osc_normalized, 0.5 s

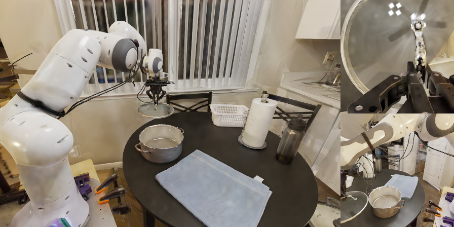R 600 445 208, 0 3 -100, -84 54 1, 15. Camera 91 -482 628, 51 75 -43, 83 -56 1

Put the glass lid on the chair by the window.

[0.004, 0.005, -0.430, -0.003, 0.003, 0.057, 0.99]
